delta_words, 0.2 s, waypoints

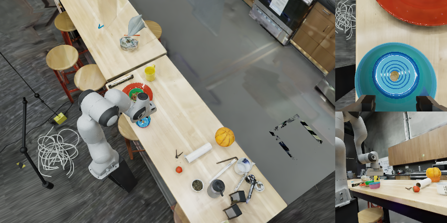R -173 1593 755, -6 100 -8, 84 9 54, 44. Camera 1684, 0 89 45, 100 0 0

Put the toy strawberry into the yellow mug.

R right 43 up 7 near 47 cw 1 open 1
